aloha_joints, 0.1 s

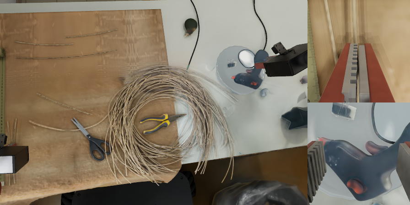R joints 152 -59 -102 -64 40 103 -22, 562 -442 127, 35 13 -93, 37 -93 1, 43. L joints -93 -93 108 -126 5 109 -9, 399 361 22, 34 -4 -94, -11 -99 1, 1. Camera 292 71 792, 25 -18 -95, -14 -98 15
[-1.616, -1.620, 1.877, -2.195, 0.095, 1.910, -0.149, 0.02, 2.657, -1.036, -1.789, -1.116, 0.697, 1.801, -0.383, 0.62]

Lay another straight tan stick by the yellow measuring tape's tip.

[-1.605, -1.622, 1.865, -2.206, 0.099, 1.914, -0.135, 0.00, 2.649, -1.039, -1.791, -1.116, 0.696, 1.800, -0.379, 0.61]
